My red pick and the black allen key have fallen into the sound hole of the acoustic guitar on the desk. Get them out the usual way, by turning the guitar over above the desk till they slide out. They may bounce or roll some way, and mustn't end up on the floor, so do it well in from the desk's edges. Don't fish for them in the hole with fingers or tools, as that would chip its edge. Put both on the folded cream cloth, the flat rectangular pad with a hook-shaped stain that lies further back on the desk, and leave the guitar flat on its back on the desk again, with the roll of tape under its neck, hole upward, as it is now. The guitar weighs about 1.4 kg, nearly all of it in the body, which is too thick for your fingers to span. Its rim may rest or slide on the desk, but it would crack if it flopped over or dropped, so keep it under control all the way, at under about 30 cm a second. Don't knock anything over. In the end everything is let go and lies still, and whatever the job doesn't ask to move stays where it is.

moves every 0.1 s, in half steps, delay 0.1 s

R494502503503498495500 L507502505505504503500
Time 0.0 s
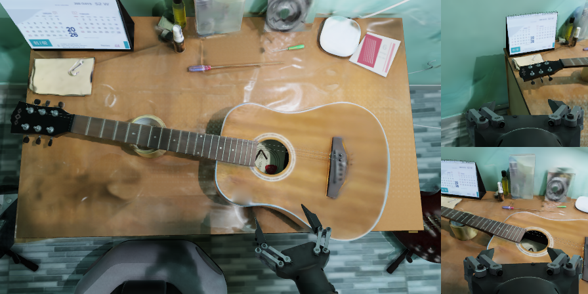C580 R532665248478560577597502525090e532622103 L369668245522560577597496475090e371614099

R489506506507496489500 L516504510509506509500
R471512512513492478500e509476489 L537514521519514518495
R458516520520490469500e513472488 L557518533530522524495e485498506
R444522518520486467493 L565524535532526526494e480508513
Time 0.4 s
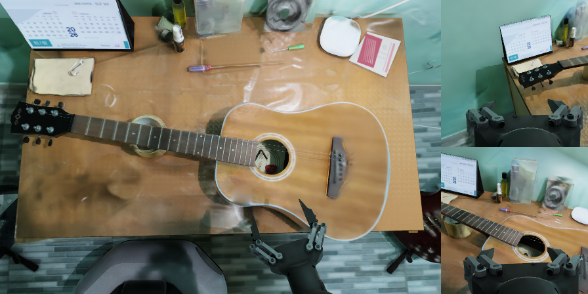C580 R530667251484556582595486528090e533620102 L374668249522553582594511468088e371615099

R442522518520486467493 L567526533530526526500
R444522520522486467492 L565524535532526526494
R446524522522488467495 L566524537532526528495
R448526521522488467494e516514516 L564528538532526528494
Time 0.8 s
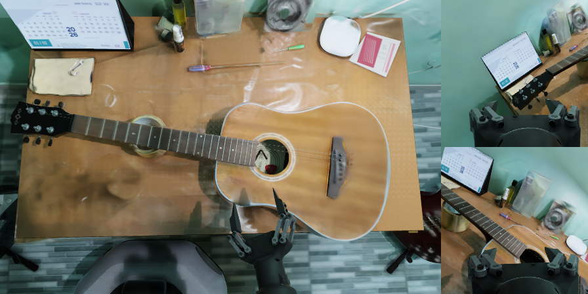C580 R520671255490545589584455532082e534619101 L386671258528537589581540457081e368619103

R446524522522488467500e519520522 L566524539534526528500
R446528520521486465494 L562526538532524528494
R446526520521486465500 L564524538532526528500
R450528521519488465494 L562524540532526528494
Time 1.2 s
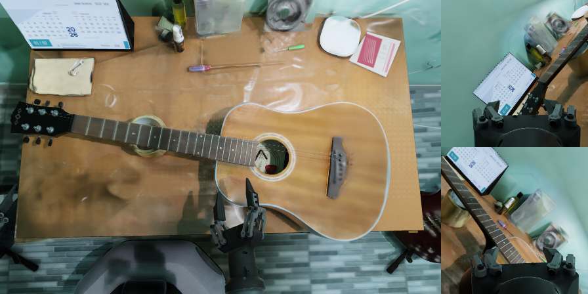C580 R510676260493531595565429528075e536624106 L400674266539521590560568458075e366630112

R450528521521488465500 L560524540532524528500
R450528521521488465495 L560524540534526530494
R450530521519488465500 L562524540534526530500
R457532522521488463494e510540545 L558526540532524530494
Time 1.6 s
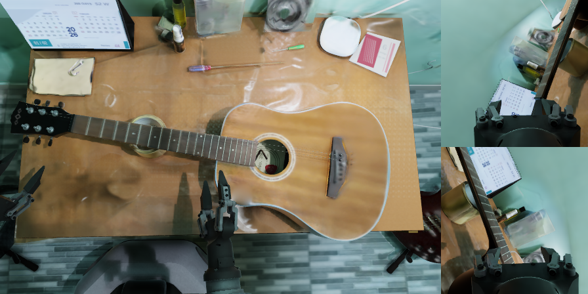C580 R501680265491516598540410519069e535632112 L413677274553508585535589469069e365640126

R461538522521488463495e511540549 L560526540532526528500e468532591
R469550520521486463494 L552538537532526528494e457524599
R478554519521488465500 L543554532533526532500
R492562515513492474500 L529566522523518523500
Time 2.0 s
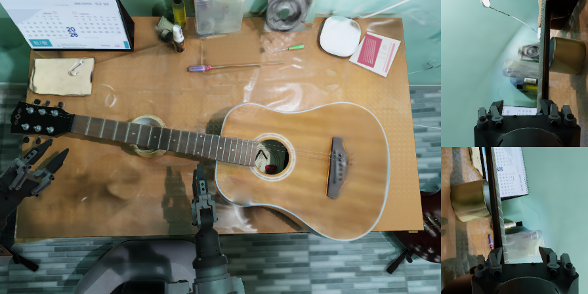C580 R494687270484502599512401504063e536640121 L425682282567501574510599490062e361647143

R496562513506496483500 L515566518514512514500
R497542508503498492500 L507552509505506507500e488504544
R499526506 L503530508e485498526
R498512502 L504514499
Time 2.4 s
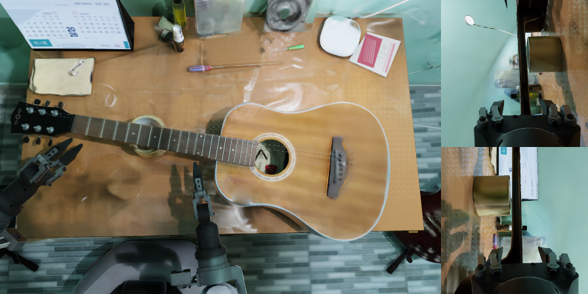C580 R494697272482499598501400499062e535645127 L428692285572500569500600500061e359650155

R498504500 L502504500
hold
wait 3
R496504513 L510502511
R492506527 L521502519
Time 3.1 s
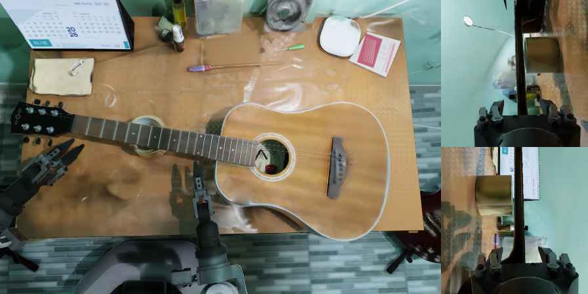C580 R493698273481499598501400499062e535646129 L429693285572501569500600499061e359650157

R489502550 L537500535
R487502564 L548502544
R487498566 L549500546
R488500560e505522552 L542500541e518512540
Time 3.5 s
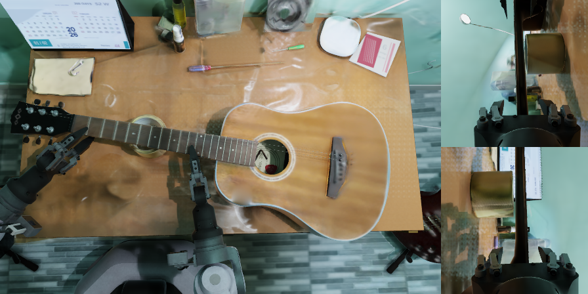C580 R491698283482499598501400499062e533650136 L436693292572501569500600499061e363653162

R491500538e511512539 L526502527e506504527
R497500521 L516502512
R499504506500500500460 L506504503498498500460
R502502502500500500460 L504502501500498500460
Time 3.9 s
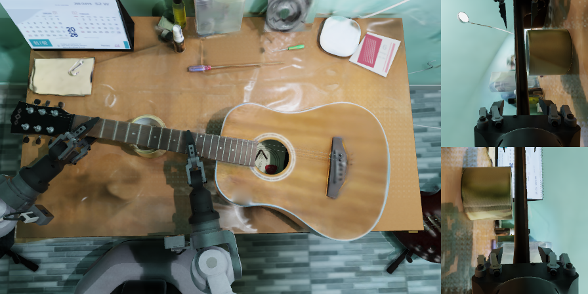C580 R489698290481499598501400499056e534653142 L441693297572501569500600499055e365655167

R502502500500500500460 L504498499500500498460
R500500500500500500469 L502500498500500500469
R500498502500500500473 L500498500500500500480
R500498502500500500473 L500498500500500500480
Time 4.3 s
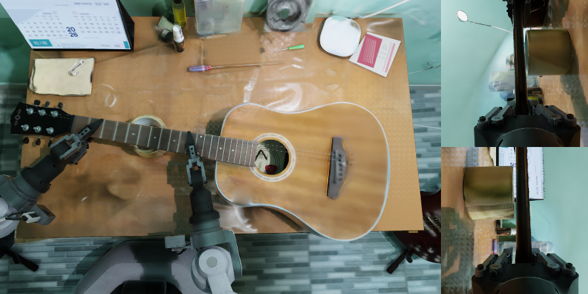C580 R490699290481499598501400499028e534653142 L441694297572501570500600499020e366655167

R500498502500500500473 L502498500500500500480
R500498502
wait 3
R500496502 L500498500
R500496502 L500496500
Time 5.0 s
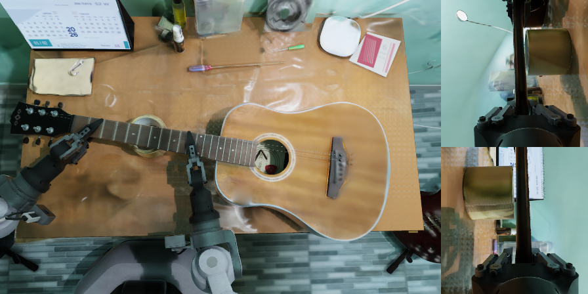C580 R490699290481499598501400499028e534653142 L441694297572501570499600499020e366655167

R497488510494500501490 L499488506494500501490
R496482517490500503490 L496480513488500502490
R494466527484498504490 L493462521484500504490
R491458534478498505490e528494516 L490452528478498505490
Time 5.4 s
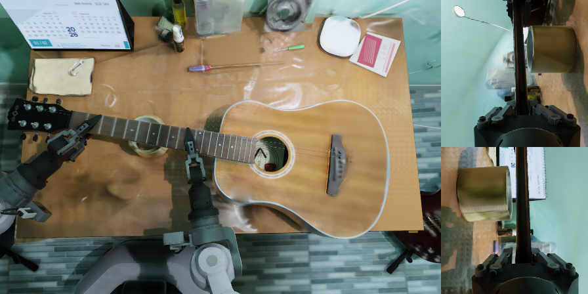C580 R489697292481505598503400506028e535653143 L441692300571507570498600492020e365654166

R489446538475496508490 L488438532475498506490e467484511
R485444538471496508490 L486436530473498506490e465482521
R486444528469496506490 L485438520471498506490
R484448516468496504490 L483444508468496504490
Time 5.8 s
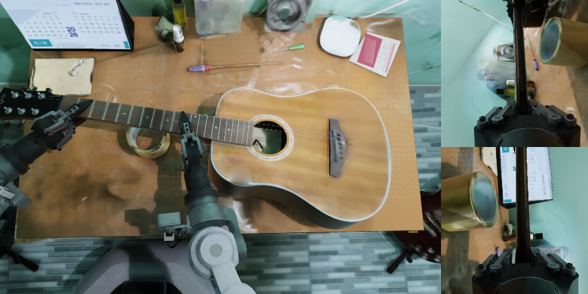C580 R486689298477527594507405529028e541652149 L438683306569526568494595469021e360652168

R483456508468494504490 L482454500468496504490
R480460505466494505490 L479460497468494504490
R480466501466494503490 L477468495468494502490
R478472499468492502490 L475474495468494502490
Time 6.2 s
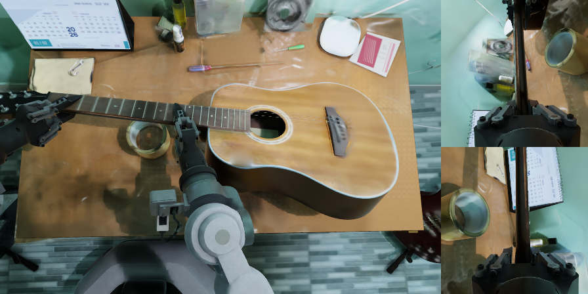C580 R483682299473550582508416554028e544653160 L435676305566545561494583445021e356650172

R475478497468492500490 L473484494466492503490
R475482497466492501490 L473488492466492501490
R473488494466492501490 L470492490466492501490
R473492494466492501490 L470496488464492503490
